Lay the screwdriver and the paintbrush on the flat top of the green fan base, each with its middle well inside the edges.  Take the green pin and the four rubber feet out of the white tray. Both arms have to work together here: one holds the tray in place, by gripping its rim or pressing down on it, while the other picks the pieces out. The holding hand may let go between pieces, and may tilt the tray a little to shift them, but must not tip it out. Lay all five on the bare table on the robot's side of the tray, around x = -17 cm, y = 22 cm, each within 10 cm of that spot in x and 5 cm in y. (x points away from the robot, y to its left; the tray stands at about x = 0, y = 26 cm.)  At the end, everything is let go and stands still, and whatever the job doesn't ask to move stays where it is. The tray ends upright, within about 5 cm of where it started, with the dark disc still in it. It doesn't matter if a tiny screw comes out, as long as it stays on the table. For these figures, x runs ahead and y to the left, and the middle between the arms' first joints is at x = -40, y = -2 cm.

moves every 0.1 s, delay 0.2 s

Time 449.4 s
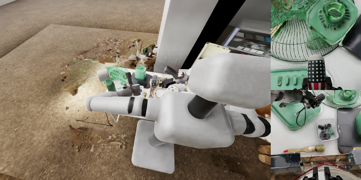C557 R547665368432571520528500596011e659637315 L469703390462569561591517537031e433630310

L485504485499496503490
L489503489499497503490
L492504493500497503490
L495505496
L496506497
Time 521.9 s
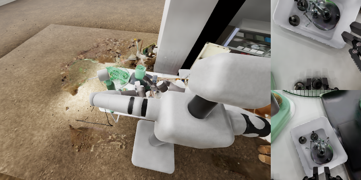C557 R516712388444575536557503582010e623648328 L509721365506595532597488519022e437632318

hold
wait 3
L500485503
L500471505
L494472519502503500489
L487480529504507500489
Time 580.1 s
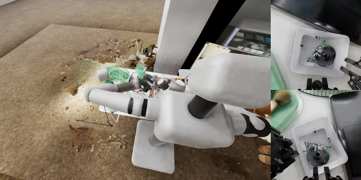C557 R515712388440575529546503589010e623643331 L503710380507593536599489509017e434621320

R498491500 L514517483497495499500
R497479503 L506516493499499500490
R497469503 L500520500
R503461500 L500515498499500500514
R512462496 L500506498499500500508
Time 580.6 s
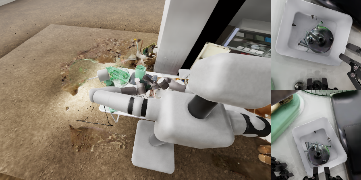C557 R516709387442576527546504589010e624642331 L509718372505594533597488519017e437629322

R517463495e524498495 L501500500500500500505
R509474498e514501496
R509475495502504503500
R516473490502506502500
R518468487502506503500
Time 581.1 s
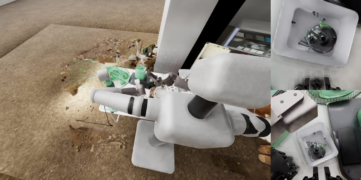C557 R522695385442576529547503588010e632640330 L509721371505594533597488519025e438630323

R510478492502504503500
R516474487503508503500 L500487502
R528464482504513503500e523512478 L500475503
R516472485503508504500e519502488 L499466510503502500500
R504488495502502502500 L497468513505504501500
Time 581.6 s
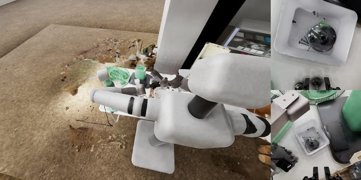C557 R532683380445573540559501581010e640645324 L509718371505595532597488519025e437629323

R500496500 L495474512505504502500
R500495501 L496480510504504502500
R499495501e505487507 L496483509504503501500
R499495502e506485509 L496485508503502501500
R501496503 L497488506502502501500
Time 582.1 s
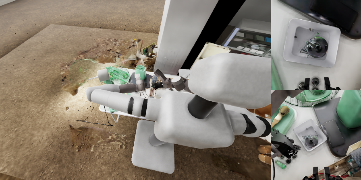C557 R534679377445572543563501578010e644645321 L507706376505592538599489513025e435623322

L498490505502502501500
L498492504502502501500
Re504489506 L498492504
Re505488506 L498492504502502501500
R502499502 L498492504502502501500
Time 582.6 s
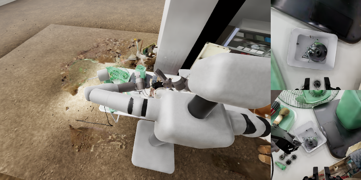C557 R534678377445571544563501578010e645642323 L506701379505591541599491509025e434621321

L499495503e499492501
L500497502e499494502
hold
hold
hold
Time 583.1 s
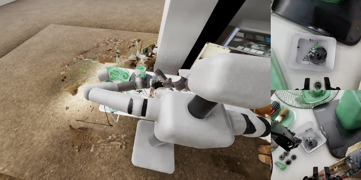C557 R534678377445571544563500578010e646640324 L505698380505590542599491507025e433619321

hold
hold
hold
hold
hold
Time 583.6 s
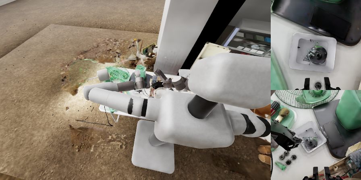C557 R534678377445571544563500578010e646640324 L505698380505590542599491507025e433618321

hold
hold
hold
hold
hold
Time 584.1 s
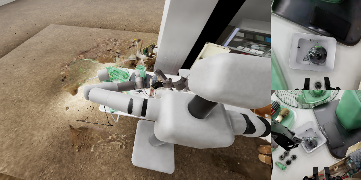C557 R534678377445571544563500578010e646640324 L505698380505591542599491507025e433618321

hold
hold
hold
hold
hold
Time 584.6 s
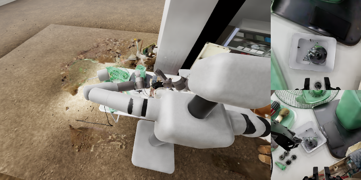C557 R534678377445571544563500578010e646639324 L505698380505591542599491507025e433618321

done
